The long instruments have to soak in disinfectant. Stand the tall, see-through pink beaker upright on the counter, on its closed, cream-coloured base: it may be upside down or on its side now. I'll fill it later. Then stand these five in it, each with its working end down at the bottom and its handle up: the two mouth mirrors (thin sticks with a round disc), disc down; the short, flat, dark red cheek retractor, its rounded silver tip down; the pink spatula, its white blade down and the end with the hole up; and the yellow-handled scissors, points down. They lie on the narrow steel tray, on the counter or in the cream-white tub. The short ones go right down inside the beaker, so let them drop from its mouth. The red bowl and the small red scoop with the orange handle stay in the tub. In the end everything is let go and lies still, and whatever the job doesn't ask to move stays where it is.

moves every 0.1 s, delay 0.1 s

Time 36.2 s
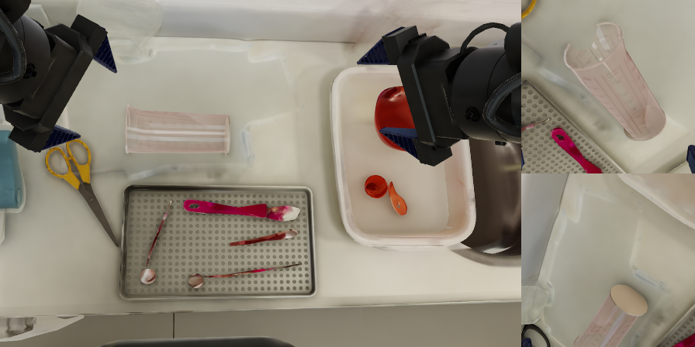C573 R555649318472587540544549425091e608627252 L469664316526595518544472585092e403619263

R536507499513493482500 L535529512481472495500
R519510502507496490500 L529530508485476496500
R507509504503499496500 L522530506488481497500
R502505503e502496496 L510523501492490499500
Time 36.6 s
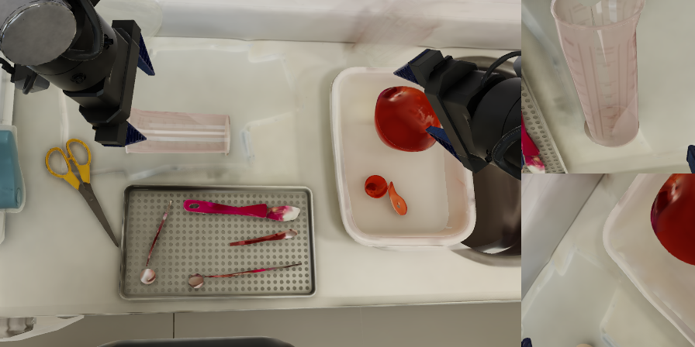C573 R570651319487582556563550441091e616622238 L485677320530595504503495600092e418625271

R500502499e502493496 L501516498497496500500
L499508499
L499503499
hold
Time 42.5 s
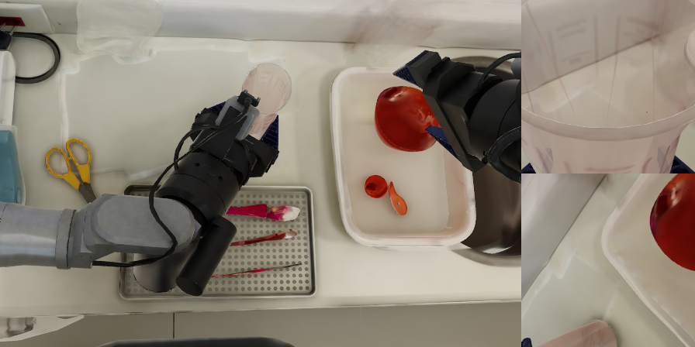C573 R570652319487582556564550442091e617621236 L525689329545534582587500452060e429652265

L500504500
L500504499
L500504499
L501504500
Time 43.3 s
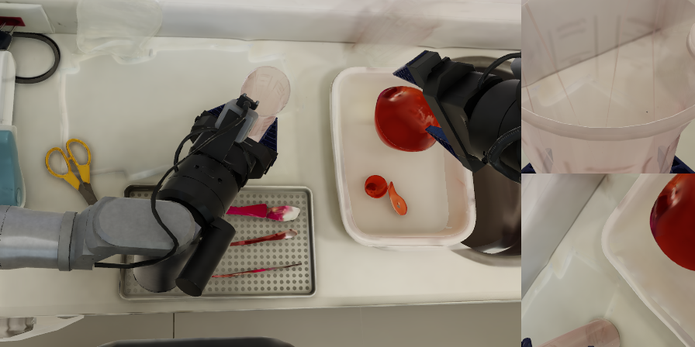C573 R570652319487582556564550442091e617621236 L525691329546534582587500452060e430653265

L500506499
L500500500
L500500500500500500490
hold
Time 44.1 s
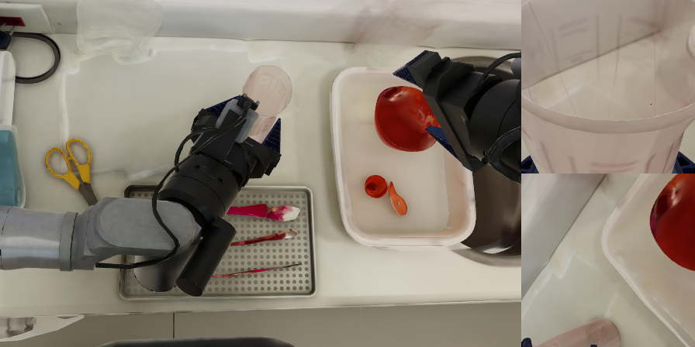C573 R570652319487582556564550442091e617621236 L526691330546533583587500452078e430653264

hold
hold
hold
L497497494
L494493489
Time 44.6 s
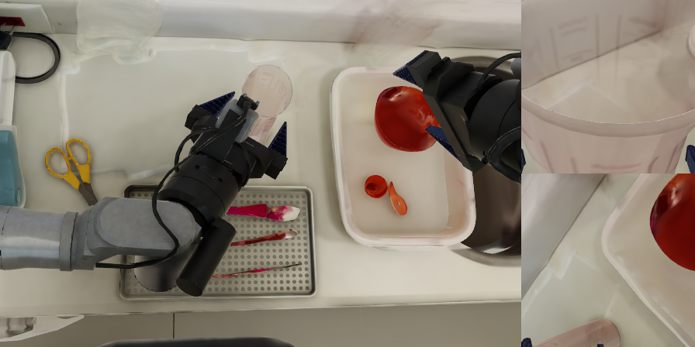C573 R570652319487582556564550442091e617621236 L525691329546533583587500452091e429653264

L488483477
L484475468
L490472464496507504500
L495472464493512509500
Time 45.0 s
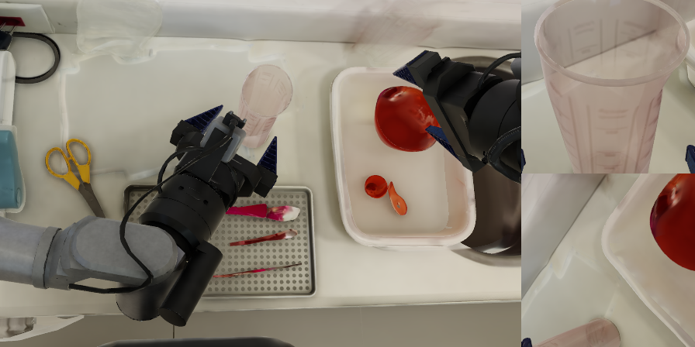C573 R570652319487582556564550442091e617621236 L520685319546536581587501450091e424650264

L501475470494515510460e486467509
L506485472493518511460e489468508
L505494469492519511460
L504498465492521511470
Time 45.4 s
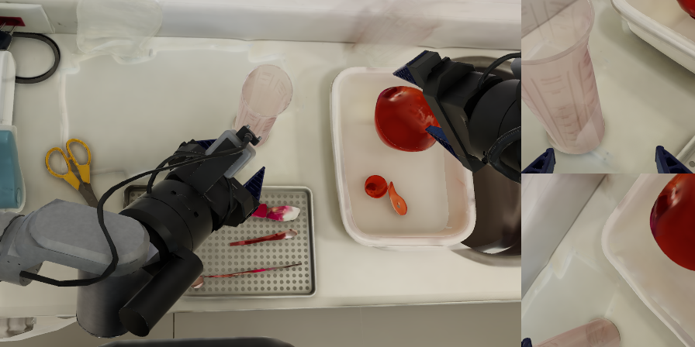C573 R570652319487582556564550442091e617621236 L520679307555552566574506433057e418639268

L500508456492523511483
L497512452492523510495
L491520452491523510500
L487523457492523508500e486494494
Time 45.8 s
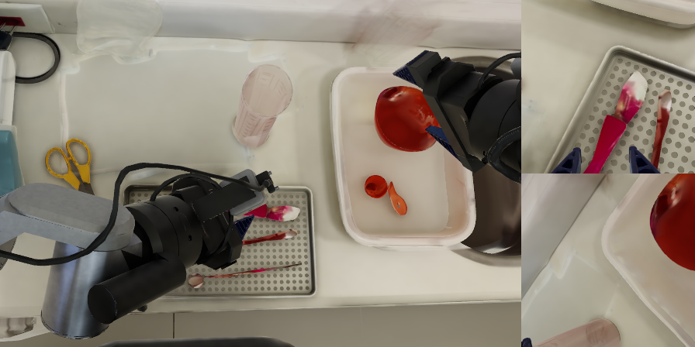C573 R570652319487582556564550442091e617621236 L521684285563570534543505410028e413626268

L483526475495516505500e485505492
L482528491496509503500
L486521502497504502500
L492513509
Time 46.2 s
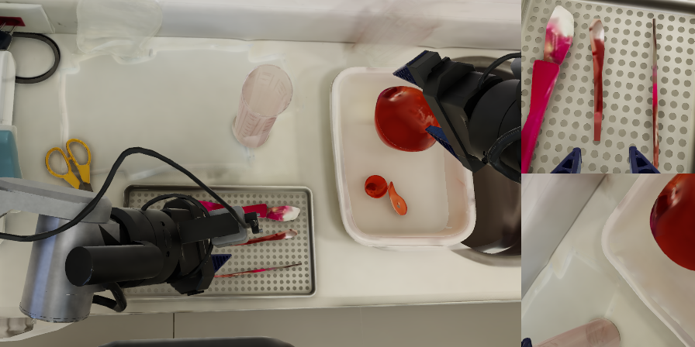C573 R570652319487582556564550442091e617621236 L515694276563576514521500402028e408626265

L497505507
L498502502
hold
hold
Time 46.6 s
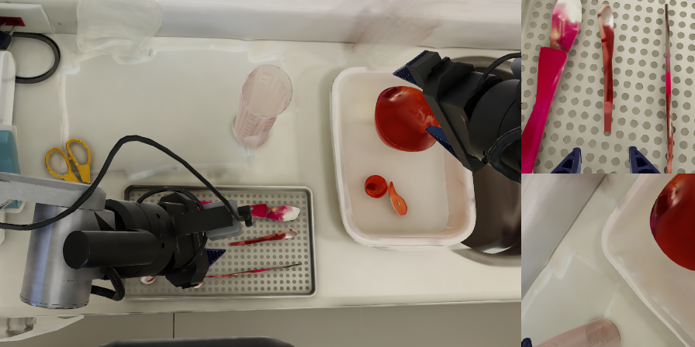C573 R570652319487582556564550442091e617621236 L513696277563576513521500402028e407626265

L504502501
L510504501
L517511502
L522516503500502500500
L516521503
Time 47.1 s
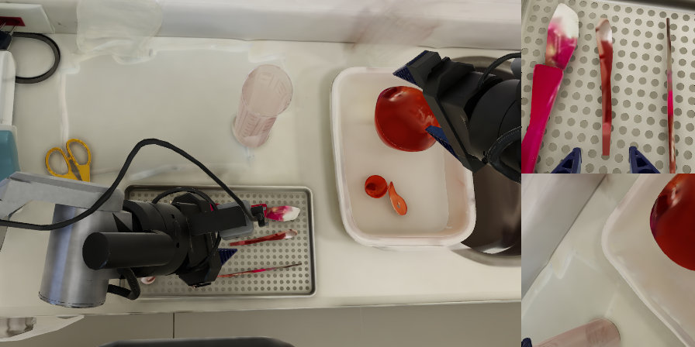C573 R570652319487582556564550442091e617621236 L519699278563576513521500402028e411629267

L510522503
L504518501
L502511500
L500505500
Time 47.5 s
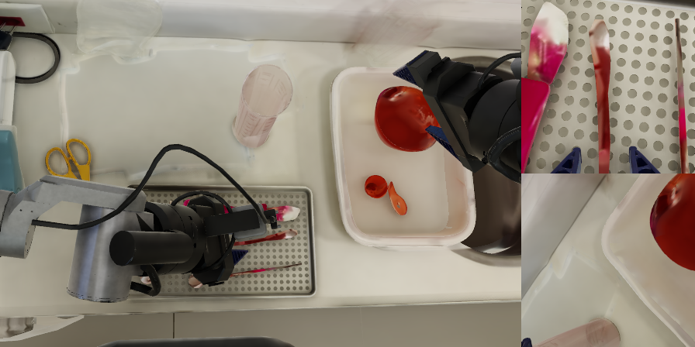C573 R570652319487582556564550442091e617621236 L523706279563576512520499402028e416634268

hold
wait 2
L500501500
L500503500
L500504500
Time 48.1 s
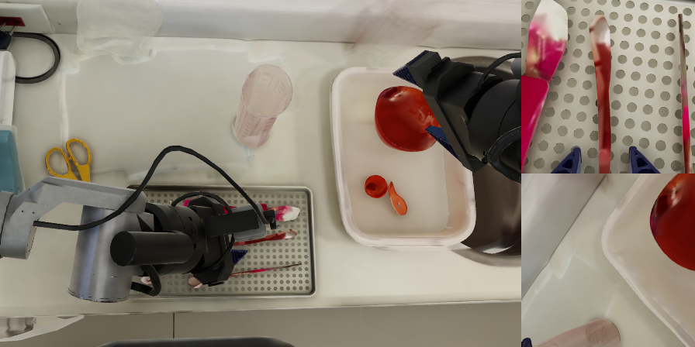C573 R570652319487582556564550442091e617621236 L523708279563576512520500402028e416635268

L500504500
L500504500
L500504500
L500504501
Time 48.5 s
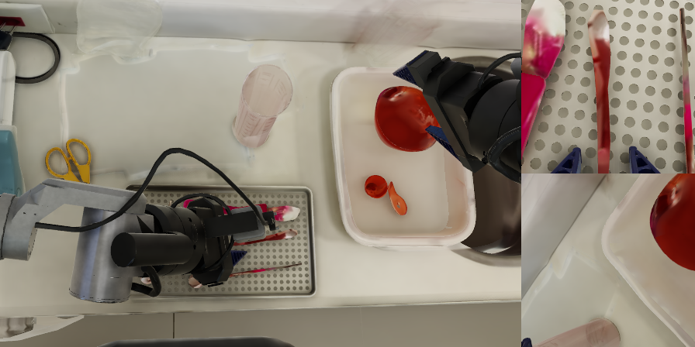C573 R570652319487582556564550442091e617621236 L523709279564576512520500402028e416636268

L500504501
L500500500
L500500500
hold
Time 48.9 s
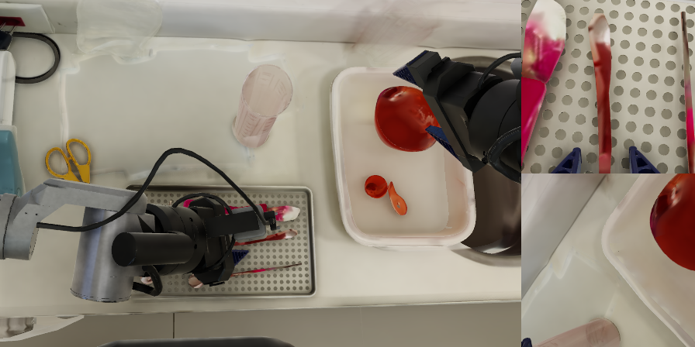C573 R570652319487582556564550442091e617621236 L523709279564576513519500402028e416637267

hold
L499501501500500500488
L499502501500500500488
L500502500500500500477
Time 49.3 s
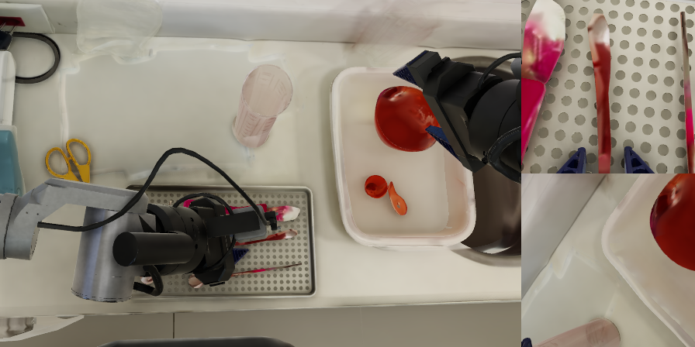C573 R570652319487582556564550442091e617621236 L523709279564576512519500402023e417637268

L499502500500500500482
L499502500500500500494
L499502500500500500494
L499502500500500500494
L498501500
L498501500
L498502500
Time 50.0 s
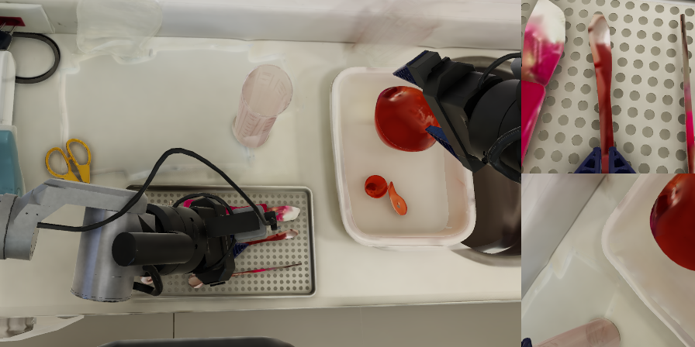C573 R570652319487582556564550442091e617621236 L524709279565575512519500402007e417637268

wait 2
L500496500
L502491501
L507477505499498500494
L512465508497496498494
L516460507490488496494
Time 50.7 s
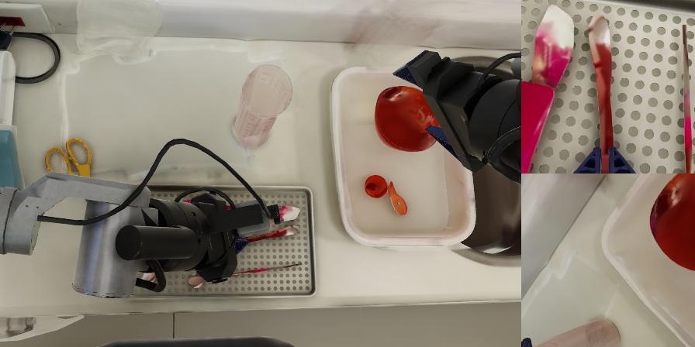C573 R570652319487582556564550442091e617621236 L524704280563576512522497402007e418634269

L515462506483480495494
L516465504481478494494e506502502
L514469503480477494494e506506501
L514471503479476493494
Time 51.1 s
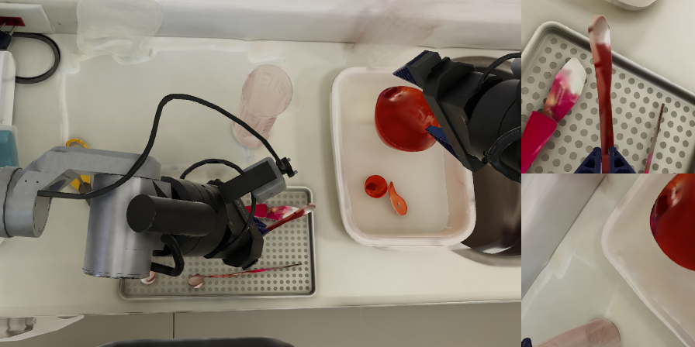C573 R570652319487582556564550442091e617621236 L530690282565575511548471417007e420631270

L513470506479476494494
L512469508478477494494
L512467512479477494494
L511467515478477494494
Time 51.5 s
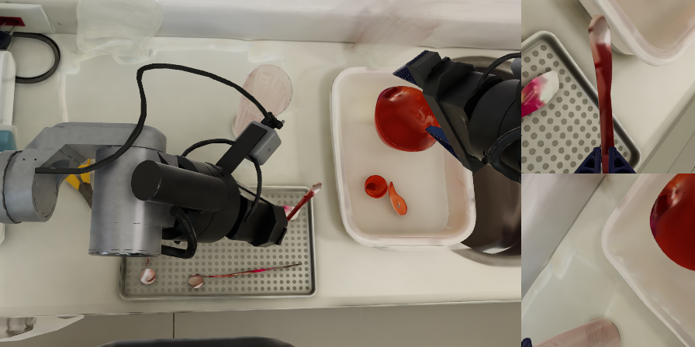C573 R570652319487582556564550442091e617621236 L534679284567574510569444454007e423631271

L510467516478477494494
L508468520478476495494
L507468520478477495494e510498503
L505468523478477495494e509499502
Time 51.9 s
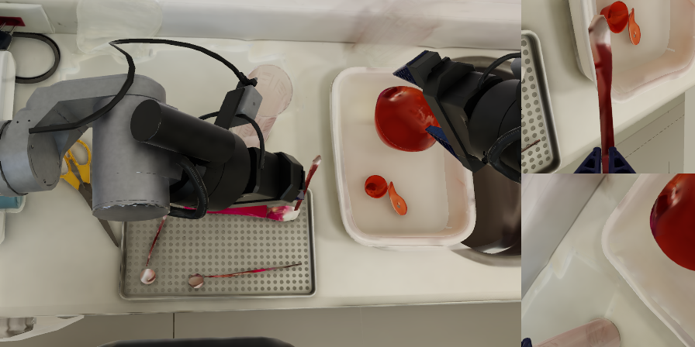C573 R570652319487582556564550442091e617621236 L537667291569572509572431502007e426628272

L503469524477477494494
L501471527477477495494
L499472529477477495494
L497474530477477495494
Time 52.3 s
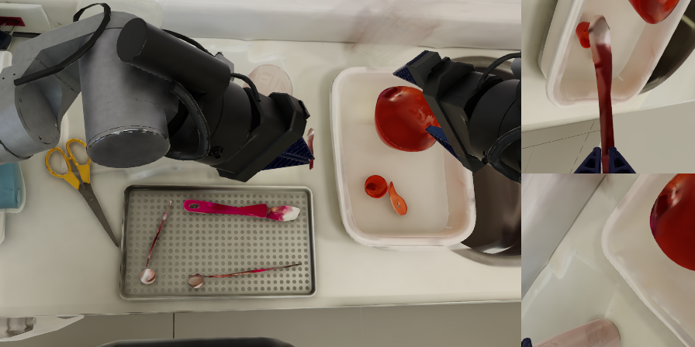C573 R570652319487582556564550442091e617621236 L537657299570571508561434545007e428627273

L495477531477477495494
L493480531476478495494
L491482531476478495494
L489485532475477496494
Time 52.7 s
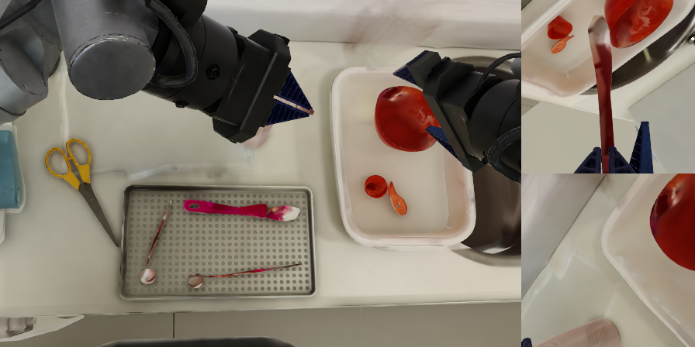C573 R570652319487582556564550442091e617621236 L534648313573568507531459586007e431623274

L487488531475478496494
L485493528479481496494
L484496524483484497494
L488500515490490498494
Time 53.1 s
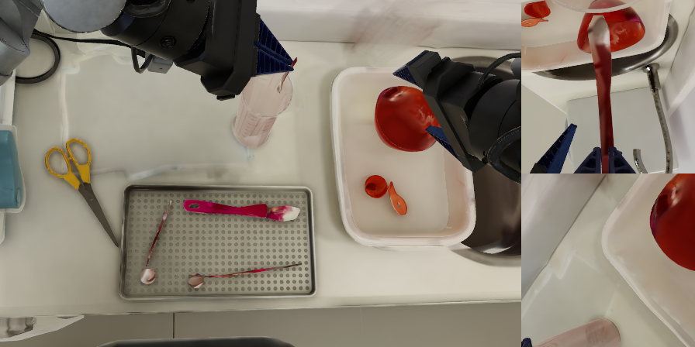C573 R570652319487582556564550442091e617621236 L528646325574567506501490600007e432621275

L491502508496496499494
L495501503
L498498502
L501497500
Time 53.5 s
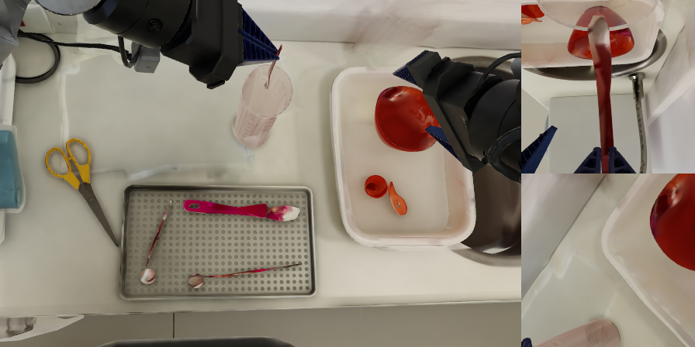C573 R570652319487582556564550442091e617621236 L524647327574567506495497600007e432621274

L501497500
L501497500
L501497501
L500497501
L500498500
Le500505500
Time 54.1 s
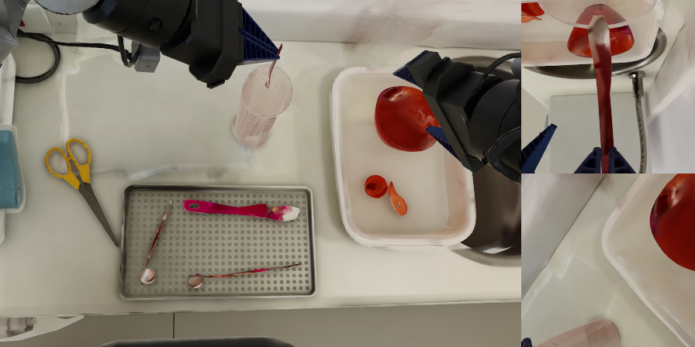C573 R570652319487582556564550442091e617621236 L524647327574567506495497600007e432621274

hold
hold
hold
hold
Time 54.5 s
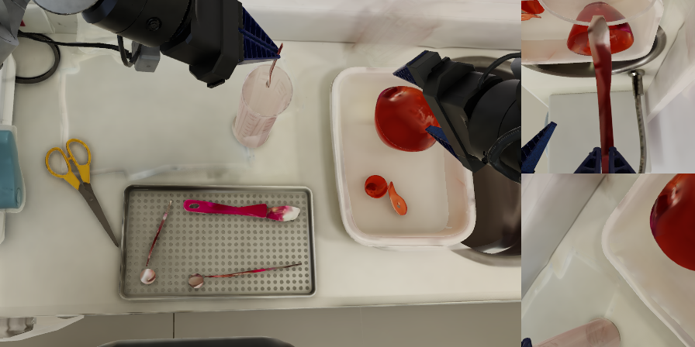C573 R570652319487582556564550442091e617621236 L525646327575566506495497600007e432622274

hold
hold
hold
hold
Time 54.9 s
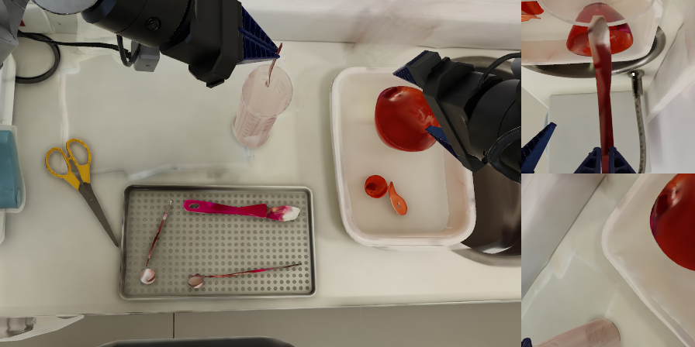C573 R570652319487582556564550442091e617621236 L524646327575566506495497600007e432622274

L502506500500500501494
L503513499500500503494
L504526499500500504494
L503534500500500503494
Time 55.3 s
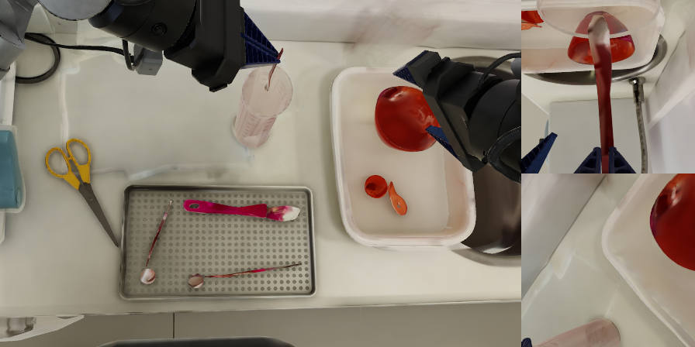C573 R570652319487582556564550442091e617621236 L525650327573568506495497600007e433623274

L502539500
L501539500500499501494
L500534499
L500527499
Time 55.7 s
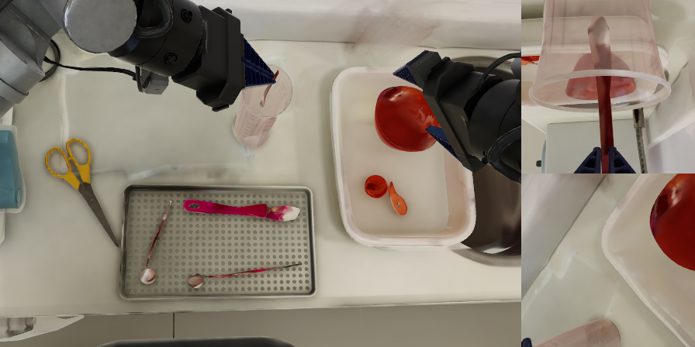C573 R570652319487582556564550442091e617621236 L526665327571570506494497600007e433630274

L500517500
L500512500
L500505501500500500515
L500502501500500501515
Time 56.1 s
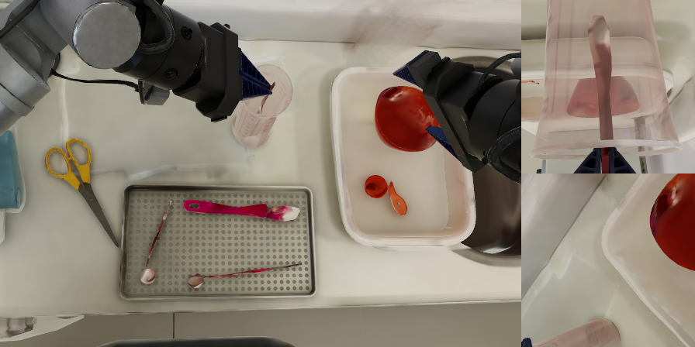C573 R570652319487582556564550442091e617621236 L526672327571570506494497600008e432634273

L499501501500500500511
L500501501
hold
hold
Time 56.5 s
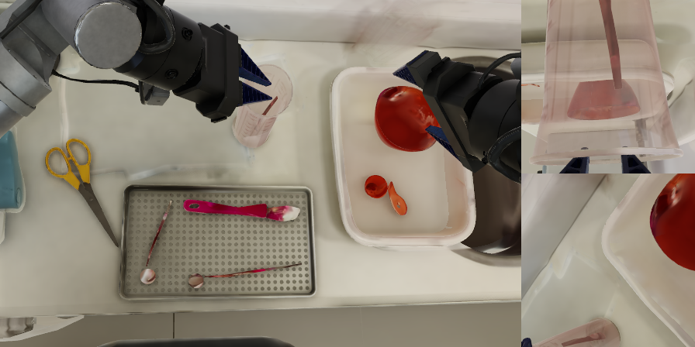C573 R570652319487582556564550442091e617621236 L526673327571570506495497600020e433634273

hold
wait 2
L495494499
L490488498500500501500
L477484493504506505500
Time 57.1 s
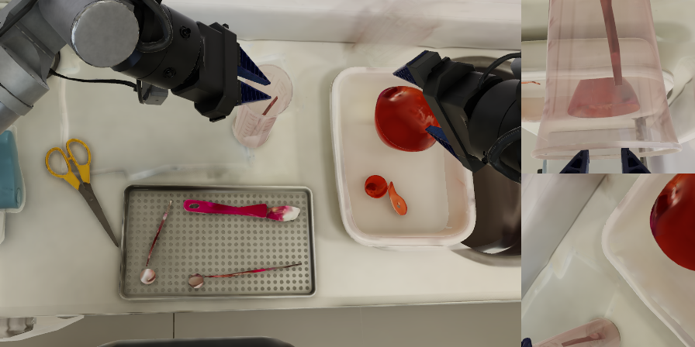C573 R570652319487582556564550442091e617621236 L526672327571570506495497600020e432634273

L467482486508512508500
L469492484513519511500
L476504482516526514500
L480513481515528516506
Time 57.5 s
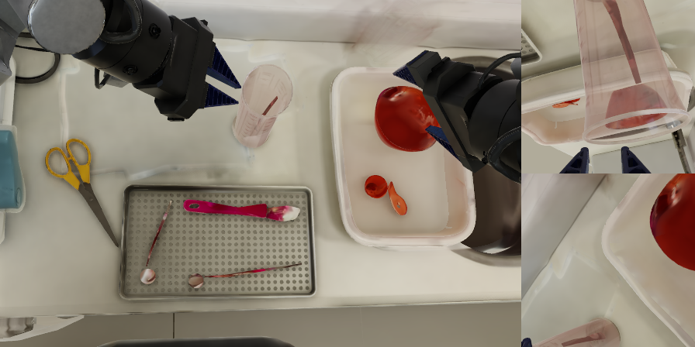C573 R570652319487582556564550442091e617621236 L513667321561579502518483597020e426628273

L480515481514529515506
L482518478512530514500
L484521476510531514500
L486522474508532514500
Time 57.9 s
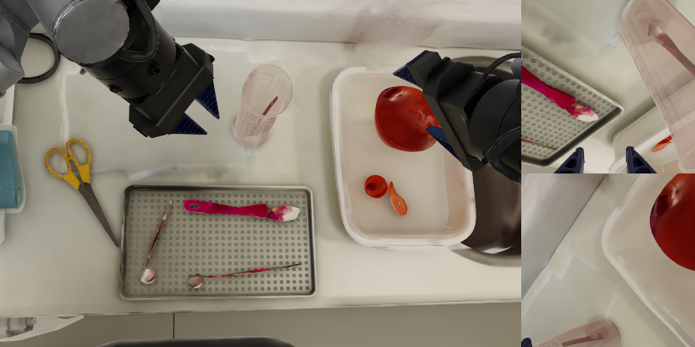C573 R570652319487582556564550442091e617621236 L506672314545589496557474578025e428624273

L487522474507532513500
L488522475506533512500
L488521475504534512500
L489520476501533512500
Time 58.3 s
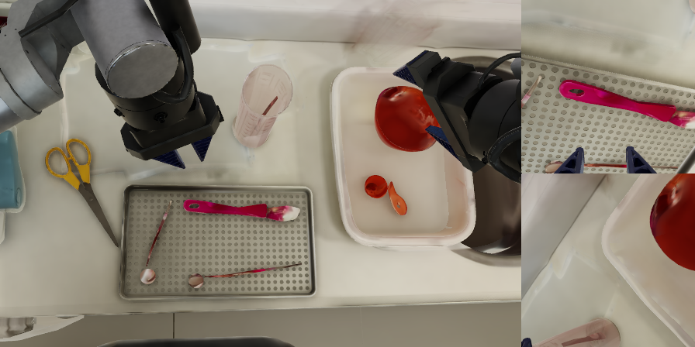C573 R570652319487582556564550442091e617621236 L500683302521597489593484532025e433623274

L489519478500533512500
L488518482499528509500e514493501
L486518484498523507500e508492501
L485515492500513505500
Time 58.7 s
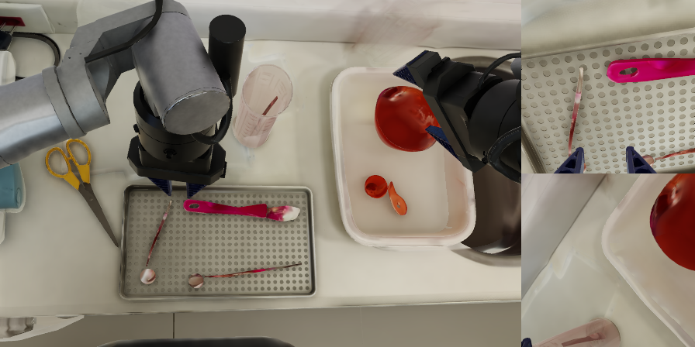C573 R570652319487582556564550442091e617621236 L496690293502599483599496491025e440623275

L488511495500504502500
L493506498
L497503499e498495500
Le500494500
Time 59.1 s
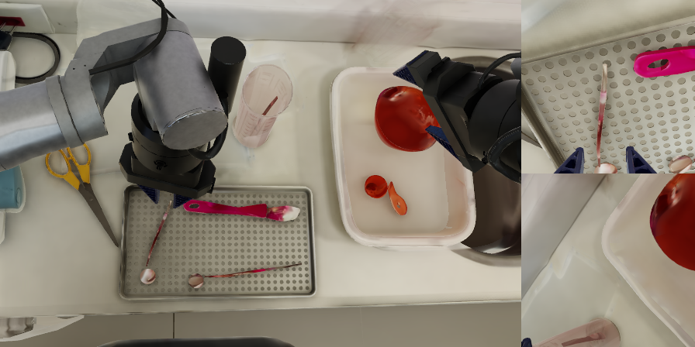C573 R570652319487582556564550442091e617621236 L492694290496598483598500479025e439623275

L498500502
hold
hold
L498505498
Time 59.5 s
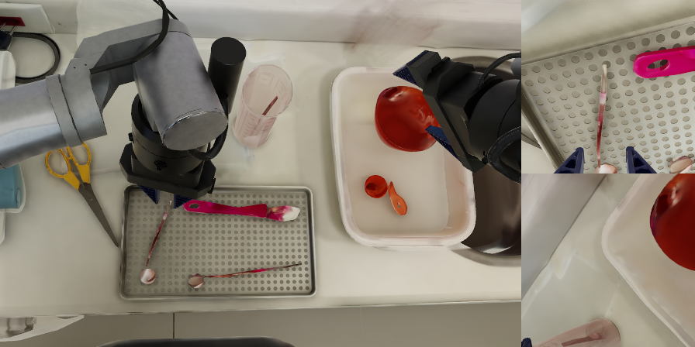C573 R570652319487582556564550442091e617621236 L492694290496598483598500479025e439621275

L497510496500502501500
L497519494500506501500
L498526494500508500500
L499527495499506500500e501506500
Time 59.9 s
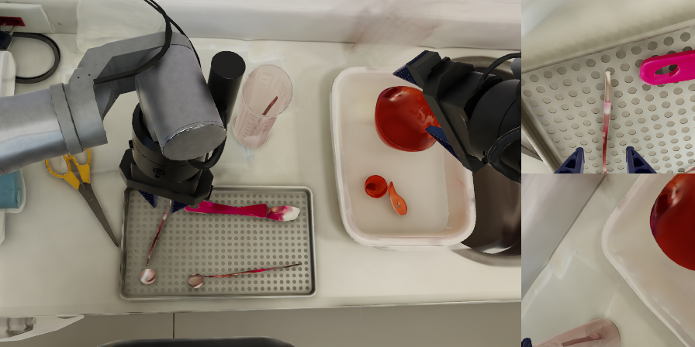C573 R570652319487582556564550442091e617621236 L491700289495599484597501474025e438623275

L499524497e502504500
L499516500
L499511499
L500505500
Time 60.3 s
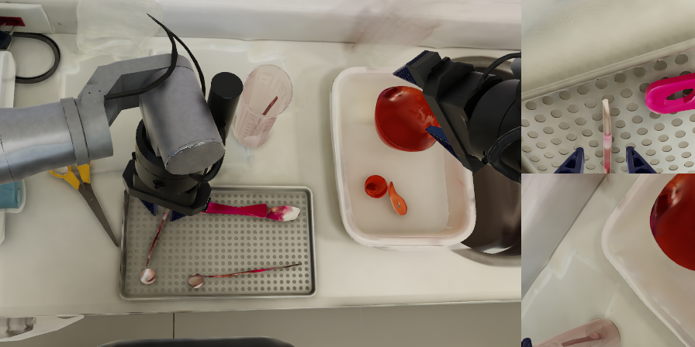C573 R570652319487582556564550442091e617621236 L490708288494598483596501470025e439626275

hold
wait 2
L501502500
L500503500
L500504500
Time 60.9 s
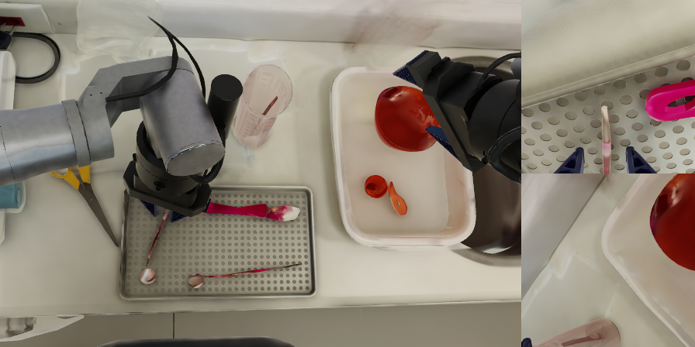C573 R570652319487582556564550442091e617621236 L491709288494598483596501470025e439627275

L500505500
L500505500
L500500500
hold
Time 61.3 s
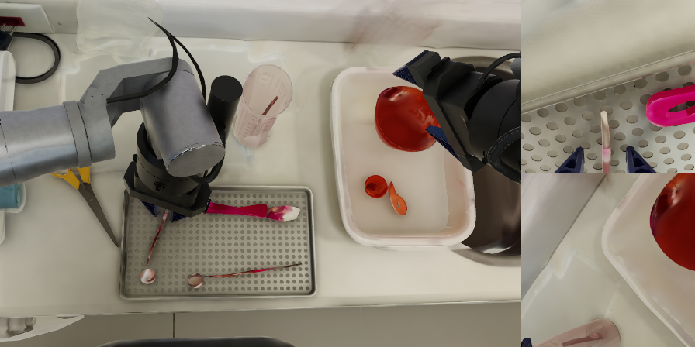C573 R570652319487582556564550442091e617621236 L491710288494598483595501470025e440627275

L500500500
hold
L500500500500500500488
L500501500500500500488
L500501500500500500480
L500501500500500500485
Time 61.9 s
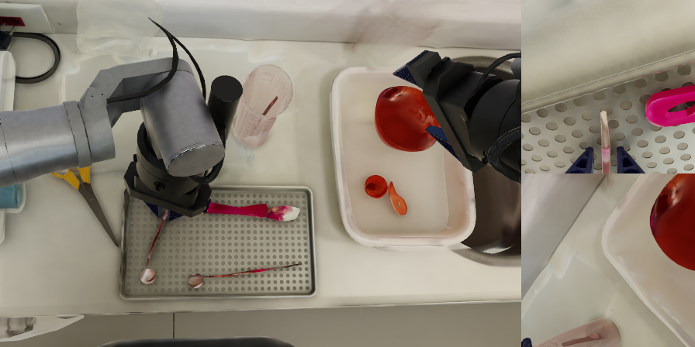C573 R570652319487582556564550442091e617621236 L491710288494598483595501470009e440627275

hold
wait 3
L499495499
L499490498
L503476500502501498497
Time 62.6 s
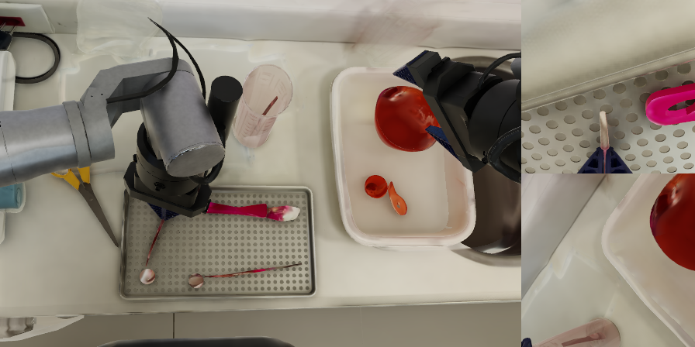C573 R570652319487582556564550442091e617621236 L491710288494598483595501470003e439627275

L508465502504502496497
L515458509512505489497
L521455514519508484497
L524452517522509482497
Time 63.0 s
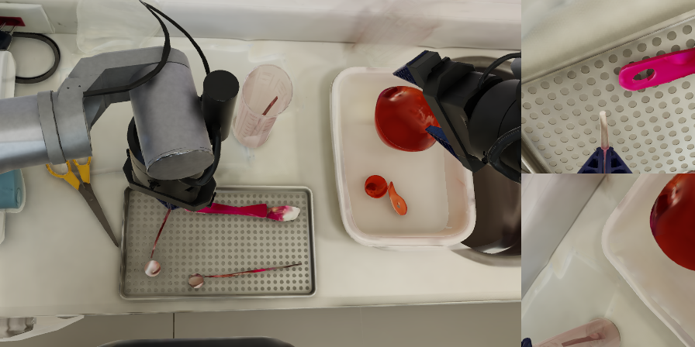C573 R570652319487582556564550442091e617621236 L495695291504600496594495466003e433619274

L527452518524510482497
L527451521525509483497
L528451522525509484497
L527451524525509485497
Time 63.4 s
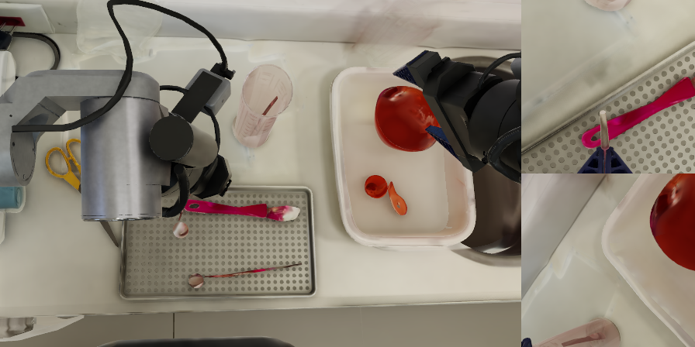C573 R570652319487582556564550442091e617621236 L506675301530591529586487451003e422612272

L527452524525508486497e489503496
L526455524525506487497e493508498
L526458523524506487497
L522463520524505489497
